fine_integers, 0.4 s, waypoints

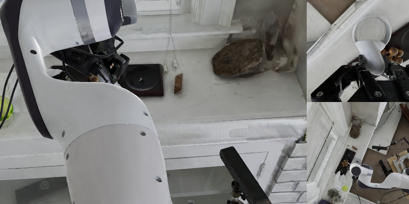R 426 576 128, 15 1 -99, -1 100 1, 34. Camera -9 117 748, 52 40 -75, 61 -79 1
42603,57598,12811,-149,29873,175,3371

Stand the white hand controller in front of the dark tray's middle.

41366,59747,10941,12,29918,52,27
